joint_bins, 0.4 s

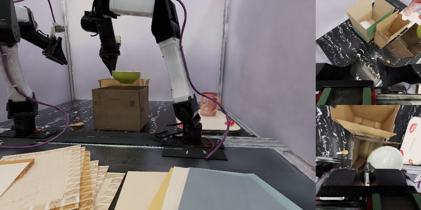R joints 71 106 117 -89 29 58, 165 18 239, 53 3 -85, 15 -99 6, 5. L joints 27 67 76 -66 54 49, 266 308 285, 67 -57 -48, -65 -76 1, 61. Camera -557 -257 250, 97 12 -20, 12 -99 0

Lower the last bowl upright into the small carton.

131 136 133 128 129 131 0 128 128 128 128 128 128 180
